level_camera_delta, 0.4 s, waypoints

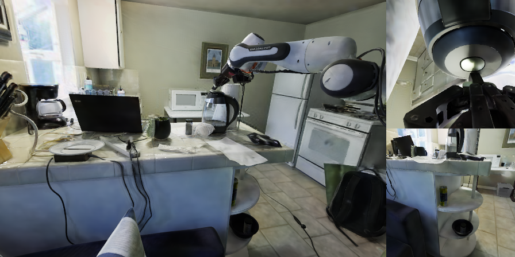R 124 74 1094, -48 72 50, -72 0 -69, 1. Camera 337, 1 28 96, 100 -5 0

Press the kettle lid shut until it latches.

R493513506501503501499
